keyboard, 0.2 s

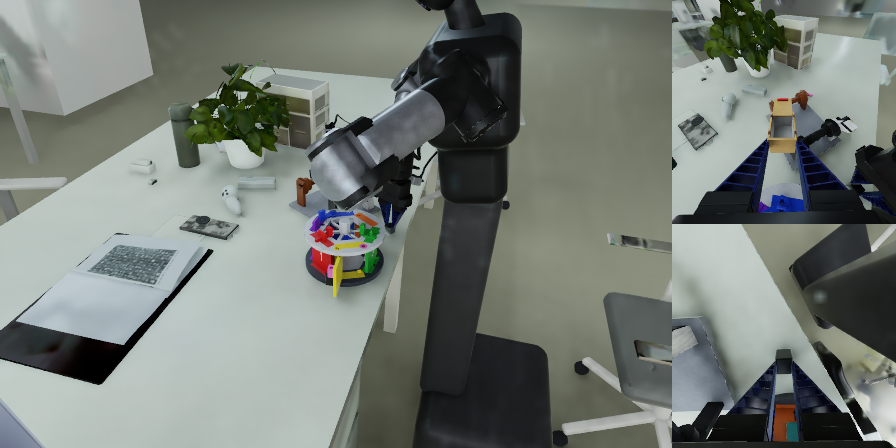R 159 804 1249, 0 100 0, 67 0 -74, 23. L -27 639 1244, -26 45 86, 96 0 29, 39. Camera 834, 0 54 84, 100 0 0

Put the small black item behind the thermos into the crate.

R> r1 x16 L> x14
